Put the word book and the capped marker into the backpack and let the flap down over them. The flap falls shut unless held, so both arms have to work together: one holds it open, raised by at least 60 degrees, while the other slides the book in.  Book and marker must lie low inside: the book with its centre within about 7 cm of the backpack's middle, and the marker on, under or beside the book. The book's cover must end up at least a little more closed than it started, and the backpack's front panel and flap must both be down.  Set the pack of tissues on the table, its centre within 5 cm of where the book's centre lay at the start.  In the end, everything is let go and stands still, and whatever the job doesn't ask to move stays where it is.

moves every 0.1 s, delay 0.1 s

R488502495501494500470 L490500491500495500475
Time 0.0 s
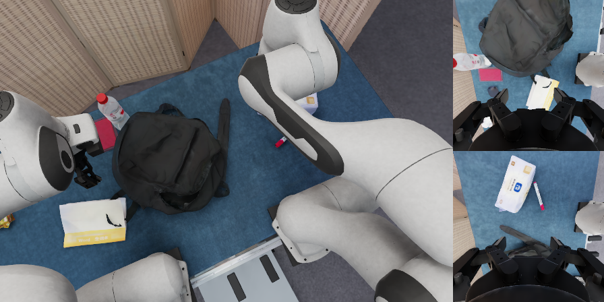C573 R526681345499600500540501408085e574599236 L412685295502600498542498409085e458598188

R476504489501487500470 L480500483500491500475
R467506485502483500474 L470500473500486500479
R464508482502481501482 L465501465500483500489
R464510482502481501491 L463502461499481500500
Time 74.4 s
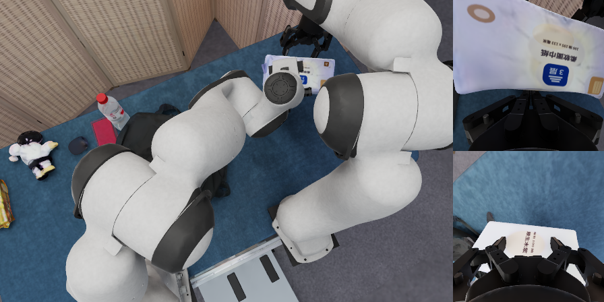C573 R554701387487595473599514500085e558594293 L551711361529587540595469499002e468604261

R470475445487504501500 L483433514505503496499
R462485441487505501500 L476443509506504496499
R458496436487506501500 L473454505506505496499
R452502432487507501500 L468460500506507495499
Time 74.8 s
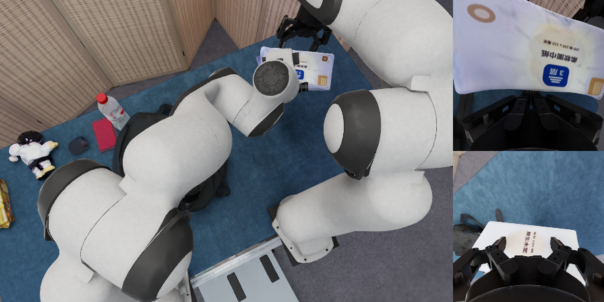C573 R548690384485595474599514496085e561592286 L545700358530587538595469496002e462599253

R460507437488505501500 L477465505506505495499
R468508443488504501500 L486466511507503496499
R466509442489504502500 L485467509508504495499
R460510438489506502500 L479469506507505495499
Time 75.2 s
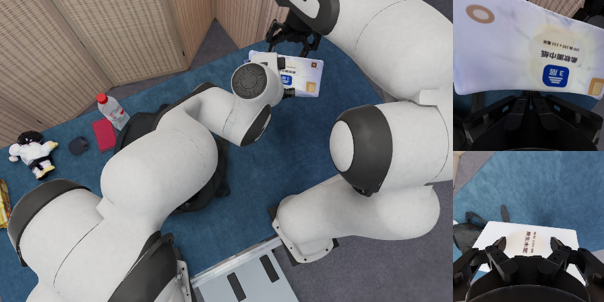C573 R541688378485595473599513491085e562592281 L536698352532588536595469491002e458595245

R451511434490507502500 L470469501507506495499
R456511440490506503500 L477469507508504495499
R464510445491504503500e504498475 L486468511508503496499
R463511444491505503500 L486468509508504495499
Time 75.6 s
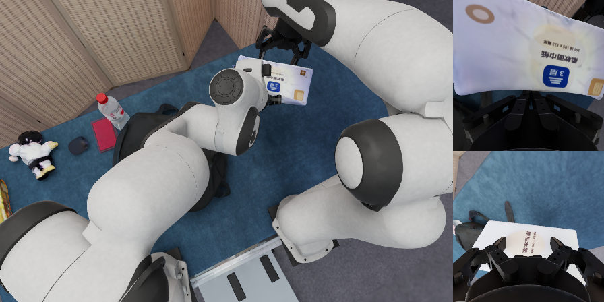C573 R533688373484595472598513486085e563591277 L527698347534588534594468486002e456592238

R458511440491507502500 L481468506507505495499
R450512436491508503500 L473469501507506495499
R457511441491506503500 L482468506507504495499
R466511447492505503500 L492467510507503495499
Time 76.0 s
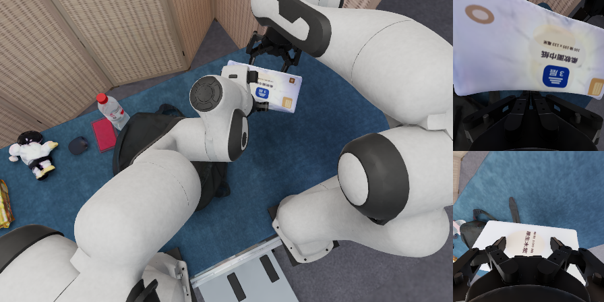C573 R525688367482594473597513481085e563591273 L518699342536588532593468482002e454591231

R464510445492505502500 L491467509507504495499
R458511441492506502500 L485468505507505494499
R449512437492507502500 L477468500507506494499
R456512441492505502500 L486468504507504494499
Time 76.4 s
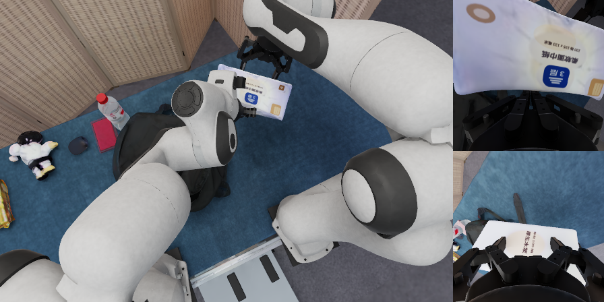C573 R519688363479594474596514476085e564591269 L509698338537588531592469477002e453590225

R466511446492503501500 L497467508507503494499
R465511445492504501500 L497467506507504494499
R459511441492506501500 L491468502506506494499
R450512437492507501500 L482468498506507493499
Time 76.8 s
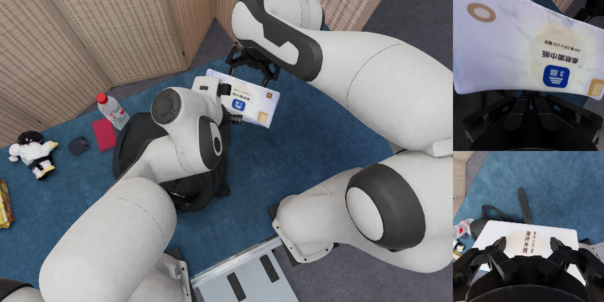C573 R511688357478594475595515472085e565591266 L501698333538588529592469474002e450590218

R457512442492505501500 L491468502506505493499
R466511447492503501500 L502467507507503493499
R465511446492504501500 L501467505507504493499
R459511442492505501500 L495467501507506493499
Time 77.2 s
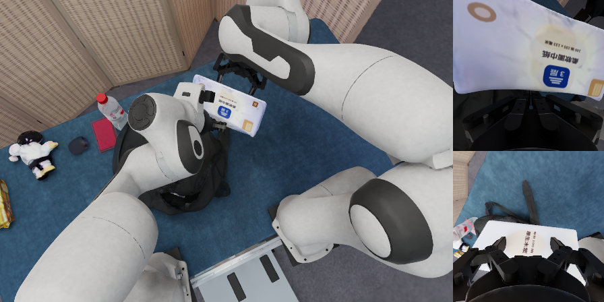C573 R503688352476594475593515467085e565591263 L491698328539588527590470470002e447590211

R450511438493507501500 L486468497506507492499
R457511443493505501500 L494467501506506493499
R465510449493503501500 L504466506506505493499
R463510447493504502500 L503466504506506494499
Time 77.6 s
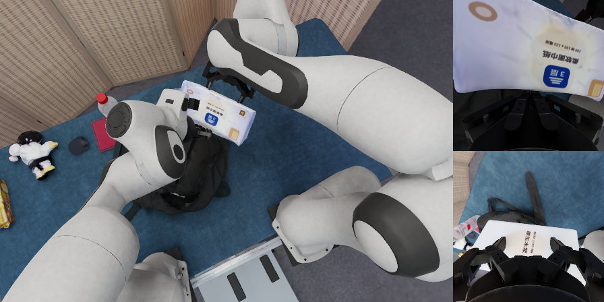C573 R495688346475594476591515462085e566591261 L483699323541588525589468466002e445591205

R456511444493506502500 L495466501506507494499
R447511439493507501500 L486467496506508494499
R454510444494505501500 L494467500506507494499
R463510450494504501500 L505466505506505494499
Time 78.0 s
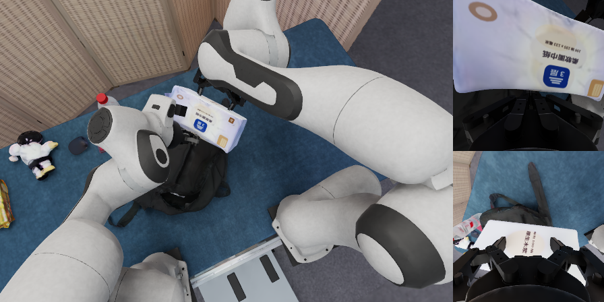C573 R487688340473594477589515457085e566592258 L473699318543587523587468462002e443593199

R462510449494505501500 L504466504506506494499
R456510445493506501500 L497466500506508494499
R446510440493507501500 L488467495506509494499
R453510445494506501500 L497467499506508493499
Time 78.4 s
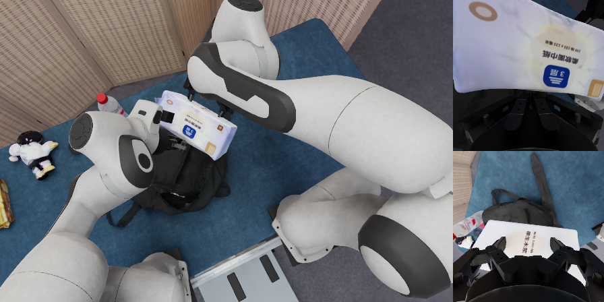C573 R481688336472593478587516454085e566592257 L467699314543588521585468459002e442594194

R463510451494504501500 L507466504506506493499
R461510450494505501500 L506466502506507493499
R455510446494506501500 L500467498506509494499
R446510441494508501500 L491467493506510493499
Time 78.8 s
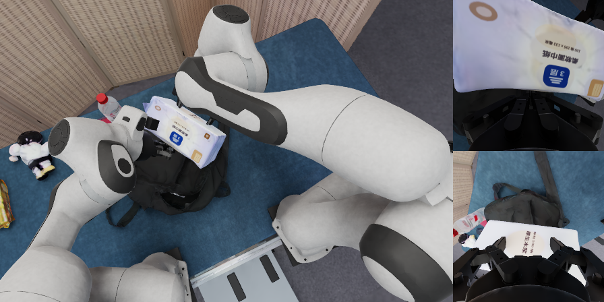C573 R474688331470593479585516450085e566592256 L459698310544588519584468455002e441596189

R453510446494506501500 L499467498506508493499
R462510453494504501500 L510468503507506492499e498507484
R460510452494504501500 L509468502507507493499e498507485
R453511448494506500500 L502469498506509493499
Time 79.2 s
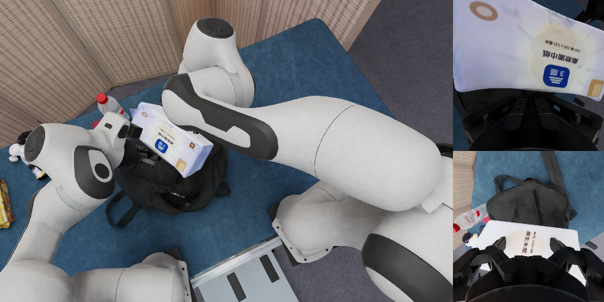C573 R466688325469593481583517446085e565592255 L450698305545588517581468452002e442597185

R444511442494507500500 L493469492506510493499
R451511448494506500500 L500469497506508492499
R459511456494504501500 L510469504506507492499
R457511456494505501500 L508469504506508492499
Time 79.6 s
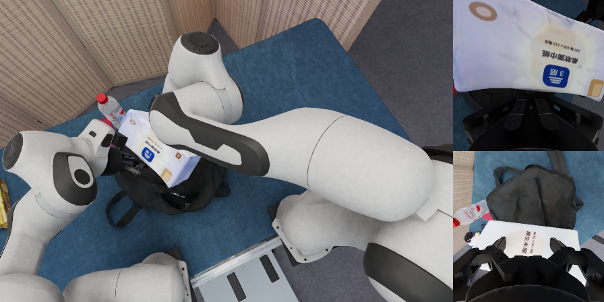C573 R458688318468593483579517442085e564592255 L440698298545588515579468448002e444599182

R450511452494506501500 L501470499506509492499
R440511446494507501500 L492470494505511491499
R447510452494505501500 L500470498506509491499
R456510459494503501500 L510470505506507491499
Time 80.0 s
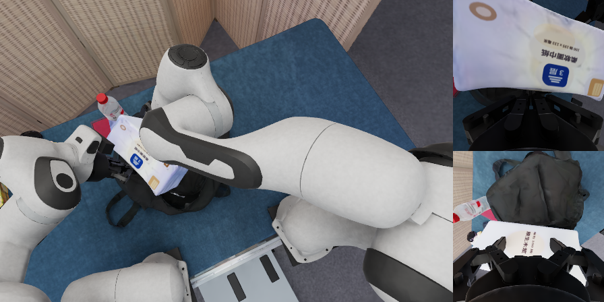C573 R452688312467593485576517438085e563592255 L433698294546588512577468444002e445599181

R454510459493504501500 L509471504506508491499
R447510454493506501500 L502471499506510491499
R438510448493507501500 L493472494505511491499
R445509452494505501500 L500474498505509491499
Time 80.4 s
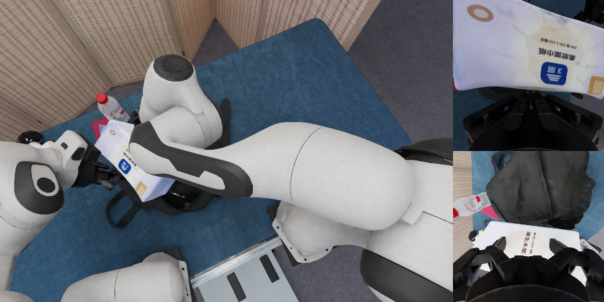C573 R445689308466593486573517434085e561592256 L426697290546588511574468441002e445600181

R455509459494503501500 L510476505505507491499
R455509458494503500500 L507478505505508491499
R449509453494505500500 L498479501505509492499
R441509447495506500500 L489479496505511491499
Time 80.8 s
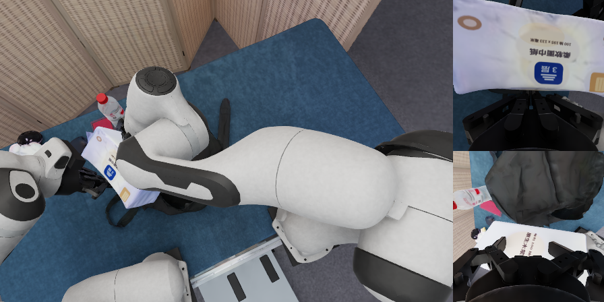C573 R437689302465593487569517430085e557591258 L418695284547588508571468437002e446600180

R448509453495504500500 L497479500505509491499
R457509460495502501500 L508480507504507490499e485499501
R455510461495503501500 L507480506504508490499e484499502
R449510456495505500500 L500481502504510490499
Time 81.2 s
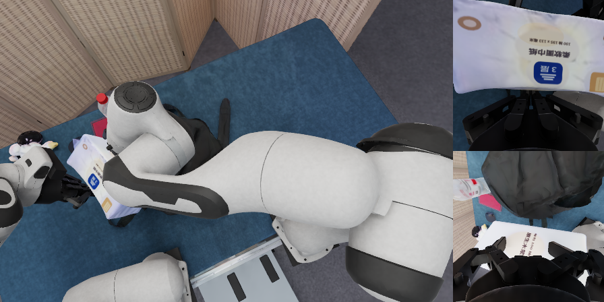C573 R429689297464593488567517427085e553591260 L410695279547588507569469434002e445599181

R441510450495506501500 L492481496504511490499
R447509455495505501500 L499482501504510490499
R444509455495505502500 L498482500504510490499
R442509454495505502500 L497482499504511490499
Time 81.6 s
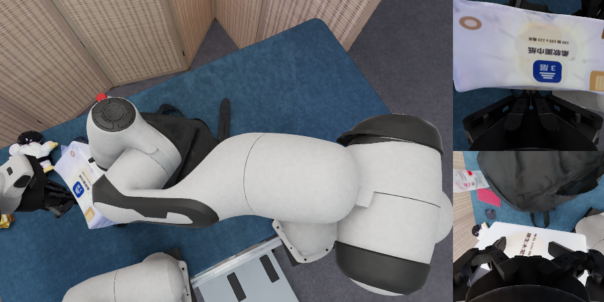C573 R421689290464593491563516424085e549592263 L401695273547588504565469431002e443599183

R437509451495506502500 L492483495503512490499
R444508456494505503500 L501484500503510489499
R442507455493505504500 L500485499503510489499
R439506455493506504500 L499485498503511489499
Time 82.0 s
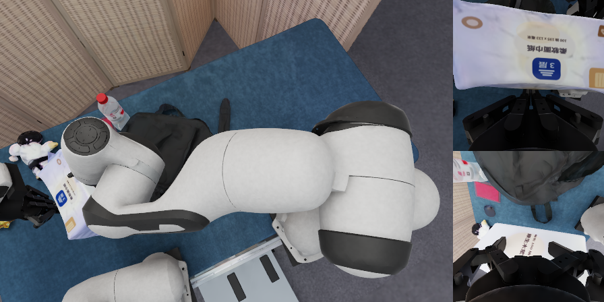C573 R412690284465594494558516421085e543592268 L390694267546589502561469427002e440597186

R434505452494507504500 L494486495503512489499
R443504458493505505500 L504486500503511488499
R452504466493503505500 L515487507502509488499e483499506
R450509467493504505500 L514492507502510488499e482499509
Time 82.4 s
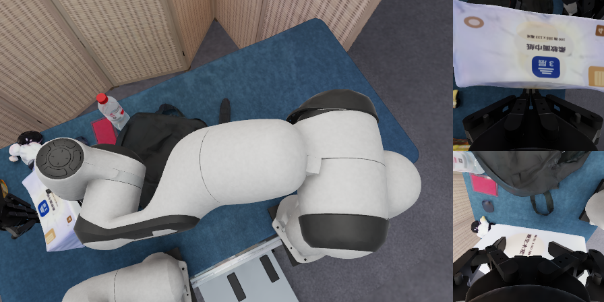C573 R403690276466594496554516417085e536594273 L380693261546589499558470424002e438596190

R444512463494505505500 L508497503502511488499
R437515456494506505500 L501501496502512487499
R443513460493505506500 L508499499502510487499
R448524465493504506500 L514509503502509487499
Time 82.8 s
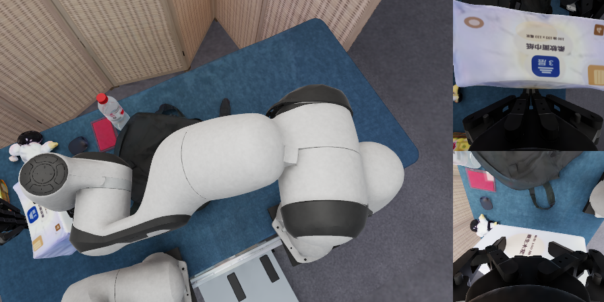C573 R395693270466594498549517415085e528597276 L371696256545589496553470421002e433595194

R452534471493503506500 L519520508502508487499
R453543473494503506500 L520531510502508488499
R456534476494502506500 L525525512502507488499
R460536479494502507500 L529530515503505488499
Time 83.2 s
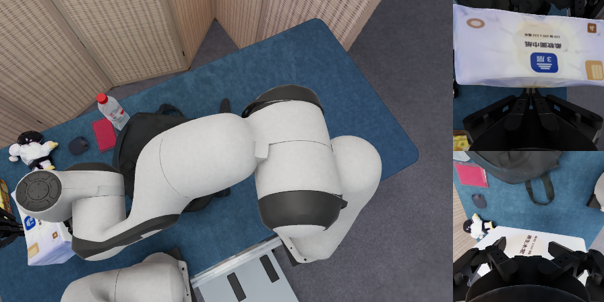C573 R392704266467594499548515414085e521601279 L366703253545589493550468419002e430593201

R462536483494501507500 L533536518504504488499
R464539484494501508500 L536544520504503487499
R466529484495501508500 L538537519504502487499
R466530483495501509500 L538540518503502488499e492498550
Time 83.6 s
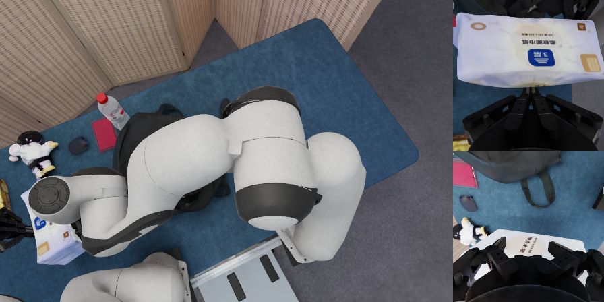C573 R391715266468595498548514413085e514605281 L365711253545589492548468418002e427592209

R466531483495501509500 L538543518503502488499
R467535483495501509500 L539549518503502488499
R467526481495501509500 L539541516502502488499
R466527480495501510500 L538544514501502489499
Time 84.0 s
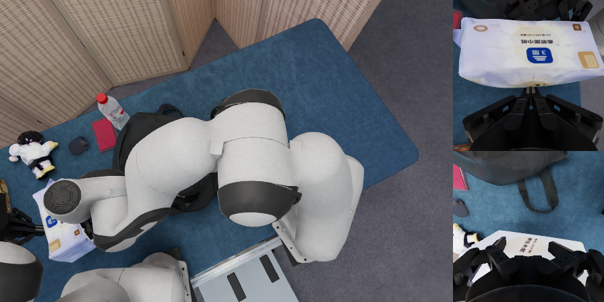C573 R391727267469595498548514413085e509610282 L365721254547588494548469418002e425592224

R465529480495501510500 L537547514501502490499
R464531480496501510500 L537550514501502490499
R464530480495500510500 L537550513501502490499
R463527479495500510500 L536547512502502490499
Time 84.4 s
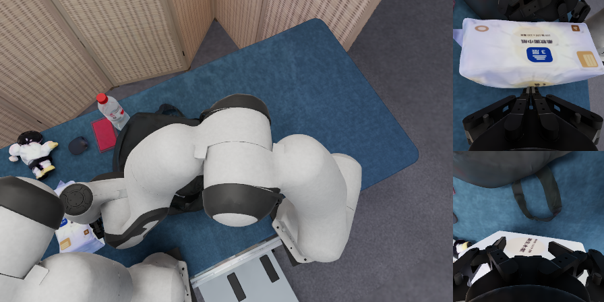C573 R392739267469595498547513413085e503615282 L366733254547588493547468418002e424596245

R462521480496500510500 L534541513503501490499
R460516481496500510500 L533536514503501491499
R468506485496501510500 L524524511504501491499
R477500490496501510500 L517515509504501491499
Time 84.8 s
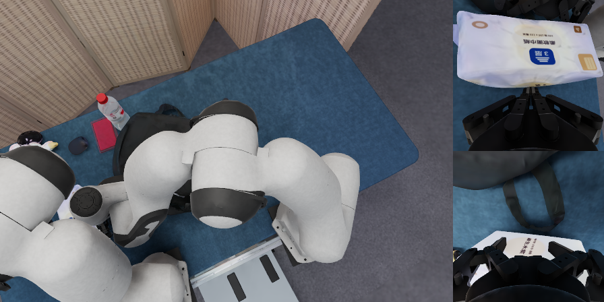C573 R392749266469595497548513413085e498619281 L366744253548587491546466418002e420603257

R484495495496501509500 L511509507505501491499
R491493498497501508500 L507505505505500491499
R496493500497501507500 L505503505504500492499
R498493499498501506500 L506502507504500493499
